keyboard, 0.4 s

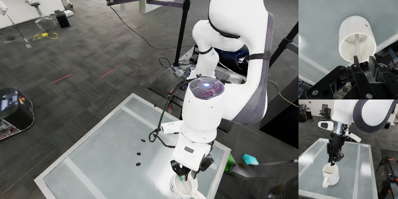R 138 526 106, 5 96 -29, 98 0 18, 26. Camera 686, 0 76 65, 100 0 0

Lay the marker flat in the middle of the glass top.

> f15 s4 x1
